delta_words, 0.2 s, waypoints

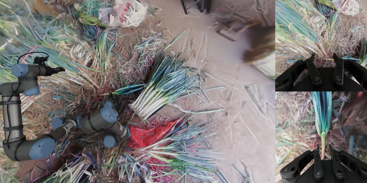R -322 1329 233, -8 88 47, 19 48 -86, 34. L -663 865 366, 7 93 37, 96 -16 21, 68. Camera 1489, -1 98 21, 100 1 0

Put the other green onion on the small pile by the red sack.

R left 1 down 8 away 4 tipaway 0 close 1 L near 1 tipaway 0 open 1
